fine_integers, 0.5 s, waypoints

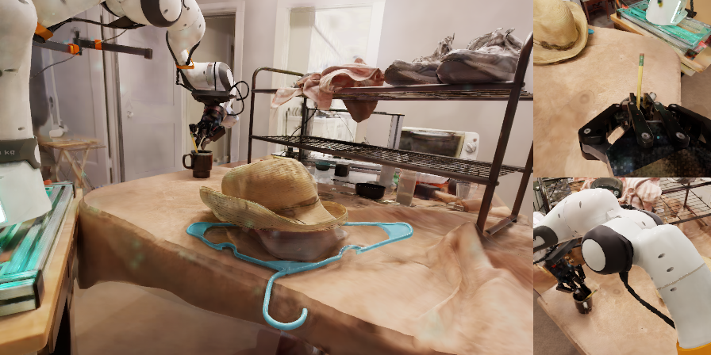R 441 283 116, -48 -61 -63, -78 63 -2, 21. Camera 188 -662 245, 47 85 -23, 88 -46 7
44068,28335,11572,9845,-20847,4862,2058

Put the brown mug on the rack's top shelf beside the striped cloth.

43743,27937,11208,9921,-20841,4664,2025
